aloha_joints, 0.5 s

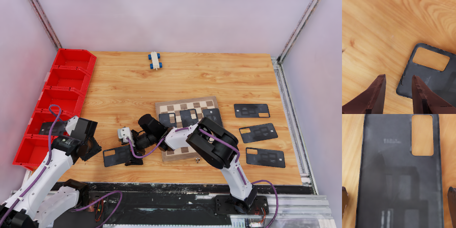R joints 55 123 65 23 -45 -26, 195 160 19, -25 88 -42, 96 27 -1, 92. L joints -16 52 34 -50 -17 -50, 182 277 77, 44 18 -88, 58 -81 12, 23. Camera -157 -26 992, 49 0 -87, 2 -100 1
[-0.283, 0.901, 0.598, -0.868, -0.303, -0.876, 0.25, 0.960, 2.142, 1.135, 0.394, -0.780, -0.445, 0.99]

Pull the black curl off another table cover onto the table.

[-0.485, 0.743, 0.430, -0.768, -0.369, -0.794, 0.25, 0.958, 2.176, 1.125, 0.345, -0.757, -0.448, 0.75]
